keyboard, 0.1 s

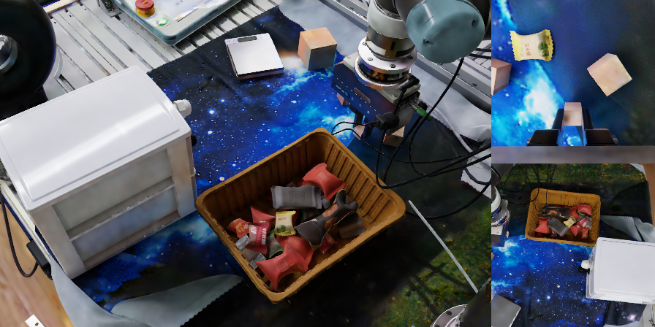R 224 695 621, 1 100 1, 56 0 -83, 19. Camera 724, 1 79 61, 100 -1 0

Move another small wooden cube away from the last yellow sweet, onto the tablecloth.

> x5
